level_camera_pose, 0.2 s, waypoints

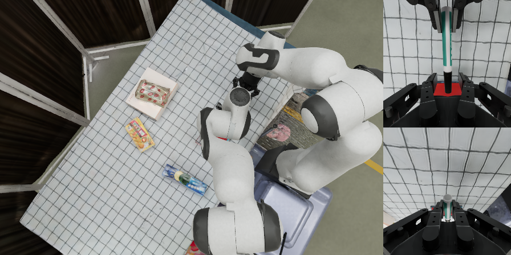R 206 1199 346, -30 81 -50, 85 -1 -52, 15. L 153 1204 260, 0 100 1, 85 0 -52, 41. Camera 1283, -1 99 17, 100 1 0
R551800336470581450585499448015 L538801315500600501585500448041

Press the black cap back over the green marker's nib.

R552800338470582451585500447000 L535796310502600503585500448042
